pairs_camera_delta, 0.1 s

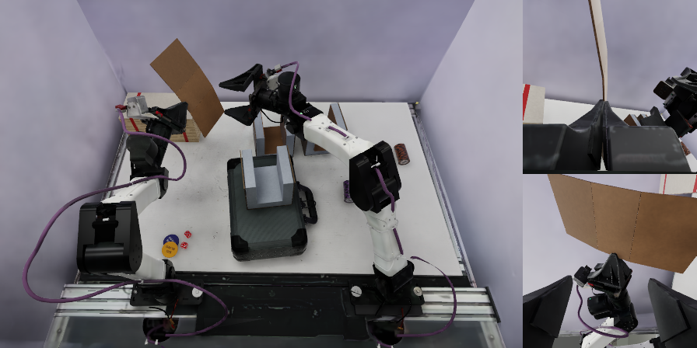R -95 -214 893, -91 -32 28, 4 59 81, 91. L -221 -193 887, 23 -94 26, 79 2 -62, 2. Camera 949, -2 -54 -84

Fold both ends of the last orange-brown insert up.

R: position x=-17 y=-14 z=-7 rotation rx=+3.1 ry=-0.9 rz=+1.8 grip=+1 | L: position x=+10 y=-6 z=-26 rotation rx=+2.1 ry=+8.9 rz=-3.8 grip=-2
